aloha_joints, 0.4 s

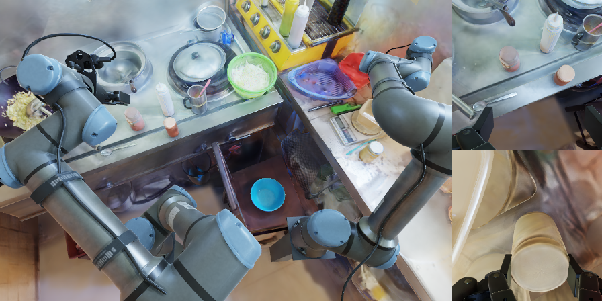R joints -114 -120 -84 -65 79 -98, 539 -755 76, -6 -19 -98, 95 -30 0, 54. L joints -46 -54 -111 -85 71 41, 372 359 368, 46 -2 -89, -2 -100 1, 88. Camera -134 25 999, 46 -2 -89, -5 -100 -1
[-0.801, -0.936, -1.936, -1.488, 1.235, 0.715, 1.00, -1.994, -2.092, -1.464, -1.139, 1.371, -1.703, 0.61]

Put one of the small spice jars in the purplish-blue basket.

[-0.801, -0.936, -1.936, -1.488, 1.235, 0.715, 1.00, -1.982, -2.072, -1.396, -1.226, 1.374, -1.700, 0.16]
